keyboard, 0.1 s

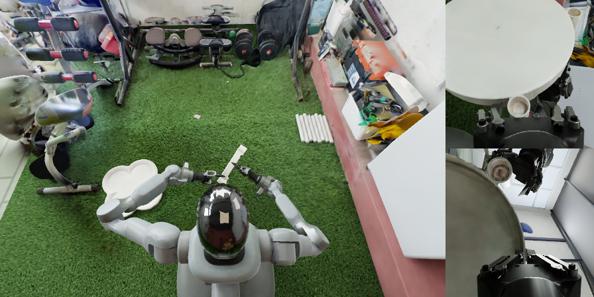R 45 1221 583, -84 -25 48, 15 -96 -23, 5. L -25 1264 496, 89 45 5, 42 -87 25, 64. Camera 1641, -1 87 49, 100 1 0

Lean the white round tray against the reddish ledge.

R> x4
